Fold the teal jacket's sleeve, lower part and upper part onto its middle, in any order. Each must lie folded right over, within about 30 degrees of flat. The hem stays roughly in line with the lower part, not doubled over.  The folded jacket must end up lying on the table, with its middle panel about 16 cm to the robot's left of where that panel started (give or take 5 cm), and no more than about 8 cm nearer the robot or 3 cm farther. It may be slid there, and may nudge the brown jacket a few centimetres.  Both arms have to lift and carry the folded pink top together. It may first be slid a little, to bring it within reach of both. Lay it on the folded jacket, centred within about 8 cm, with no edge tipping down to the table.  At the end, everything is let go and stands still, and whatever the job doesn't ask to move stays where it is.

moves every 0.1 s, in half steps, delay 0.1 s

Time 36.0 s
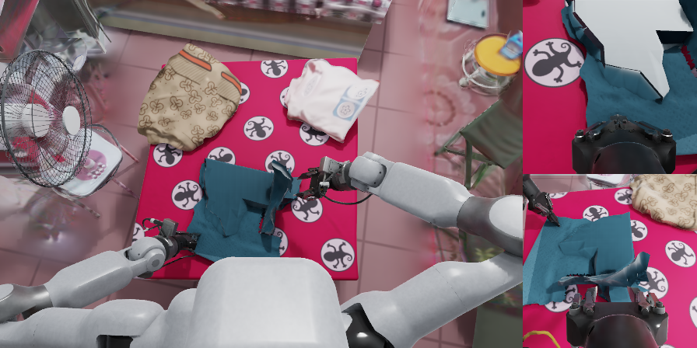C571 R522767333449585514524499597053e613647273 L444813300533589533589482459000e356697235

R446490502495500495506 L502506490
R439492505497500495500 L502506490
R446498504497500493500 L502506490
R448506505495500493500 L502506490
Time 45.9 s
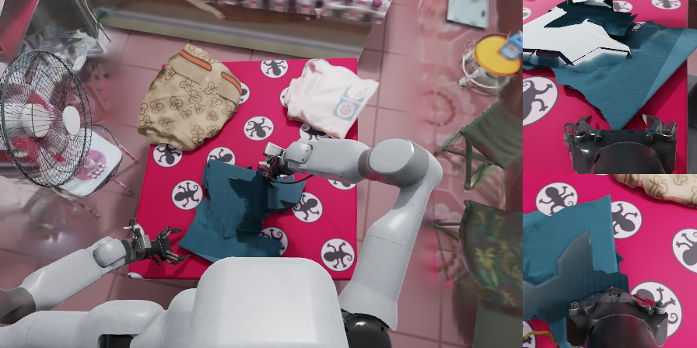C571 R499804354464592512536503593000e576666309 L432816293561577521533500406088e354687232

R505510497
R505510497
R505510497
R505510497
R505510497
R507510497
R505510497
R505510497 L500500500500500500495
R507510497 L500500500500500500495
R505510497 L500500500500500500492
R505510497 L500500500500500500492
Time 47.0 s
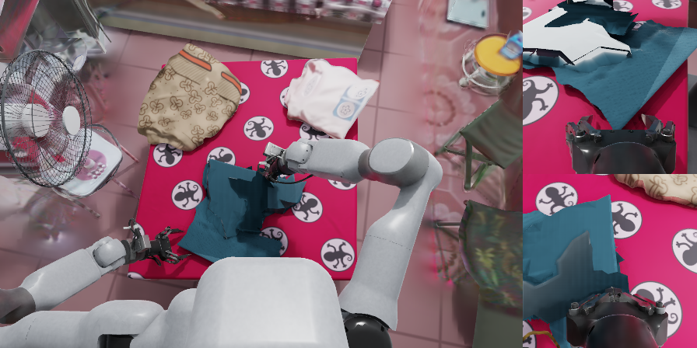C571 R499804354464592512536502593000e576666309 L432816293561577521533500406082e354687232

R507510497 L500500500500500500492
R505510497 L500500500500500500492
R505510497 L500500500500500500492
R507510497 L500500500500500500492
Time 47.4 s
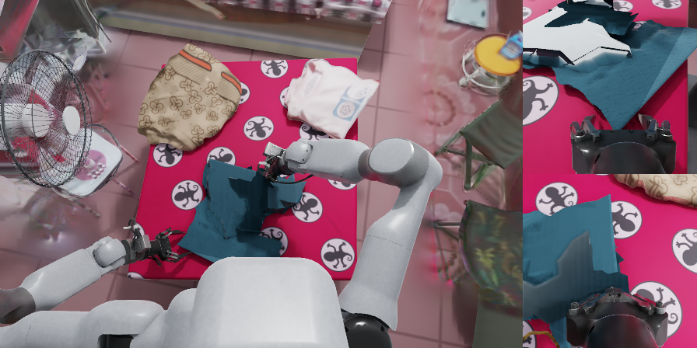C571 R499804354464592512536502593000e576666309 L432816293561577521533500406071e354687232

R505510497 L500500500500500500492
R505510497 L502500498500500500492
R507510497 L502500498500500500492
R505510497 L503500497498502500492
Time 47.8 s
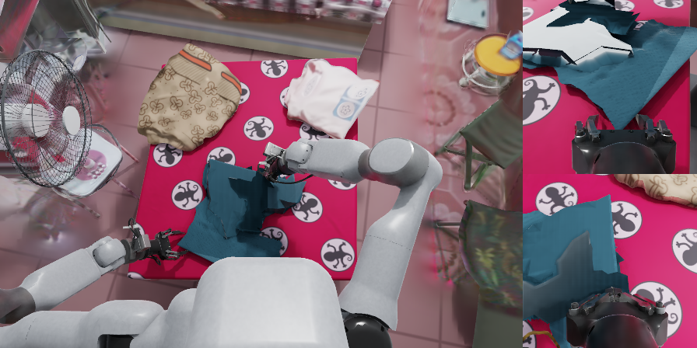C571 R499804354463592512536502593000e576666309 L432816294560577522534501406062e354687232

R505510497 L503500497498502500492
R507510497 L502500500500500500492
R507510497 L502500500500500500492
R507510497 L502498500500500500492
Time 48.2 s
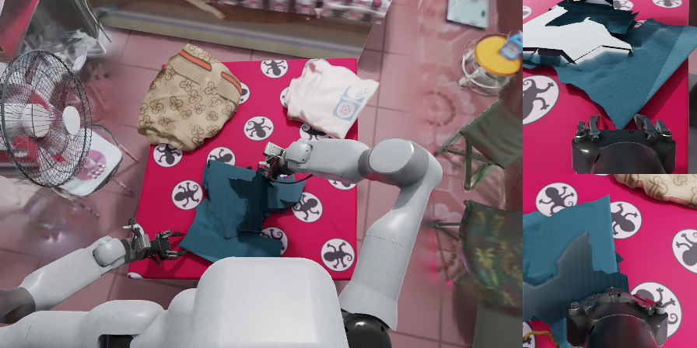C571 R499804354463592512536502593000e576666309 L432816293560577521533500406057e354687232

R507510497 L502498500500500500495
R505510497 L502498500500500500495
R505510495 L502498500500500500506
R505510495
